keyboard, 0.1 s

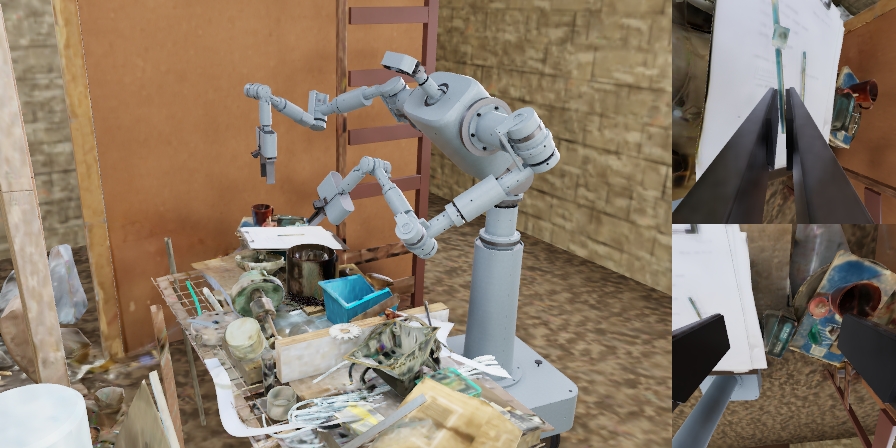R -251 626 2218, 0 100 0, -31 0 95, 88. L -78 718 1988, -56 74 37, -32 -60 73, 5. Camera 896, 0 34 94, 100 0 0

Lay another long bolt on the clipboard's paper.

R> x1 L> a11 f12 w21 i1 x5
